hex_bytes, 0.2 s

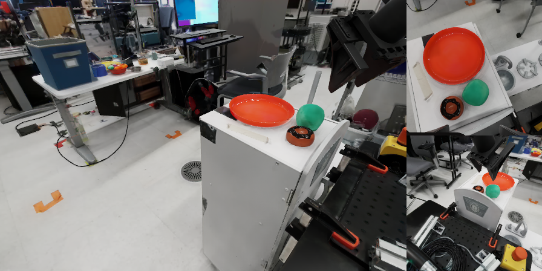R 286 144 382, -24 80 55, 92 0 39, 73. Camera 278, -1 57 82, 100 1 0

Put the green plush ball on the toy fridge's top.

7EE7F988C7AF7D7862032
